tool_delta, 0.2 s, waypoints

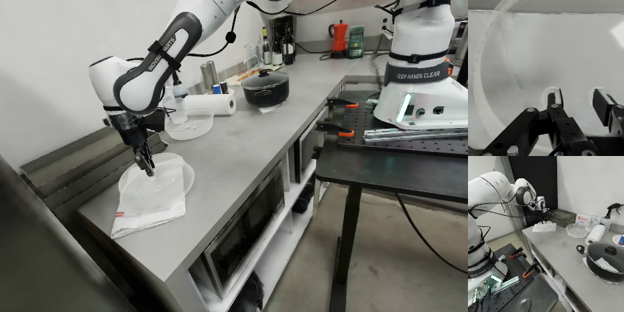R -349 396 603, 0 100 -1, 23 -1 -97, 39. Camera 472, -10 54 84, 98 18 0

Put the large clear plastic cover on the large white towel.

R500500500500500500513
